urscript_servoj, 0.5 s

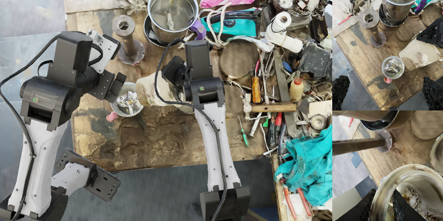R joints 39 130 123 -56 -23 50, 383 164 244, 9 57 -82, -8 -81 -58, 23. L joints 13 77 100 -84 6 10, 277 278 405, 48 0 -88, 2 -100 1, 94. Camera 175 55 1188, 12 6 -99, 50 -86 1
servoj([0.6782, 2.2604, 2.1460, -0.9722, -0.3991, 0.8769]) # right
rq_move(191) # right
servoj([0.2297, 1.3516, 1.7434, -1.4713, 0.1089, 0.1756]) # left
rq_move(0) # left

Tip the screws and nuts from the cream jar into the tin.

servoj([0.5506, 2.2892, 1.8810, -0.6420, -0.8144, 0.9251]) # right
rq_move(255) # right
